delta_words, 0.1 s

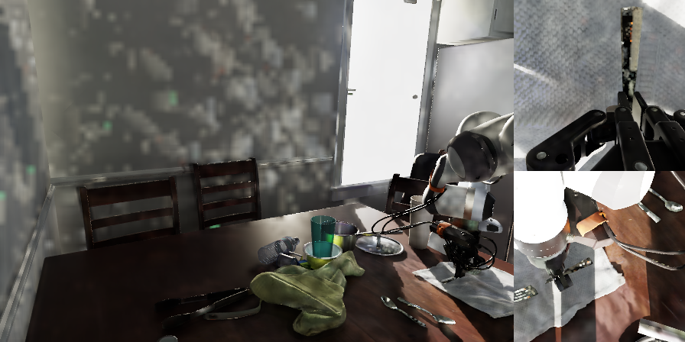R 683 570 1016, 0 100 0, -39 0 92, 10. Camera 586, 0 22 98, 100 -2 0

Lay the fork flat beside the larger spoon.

R left 1 up 3 near 1 tipaway 0 close 10
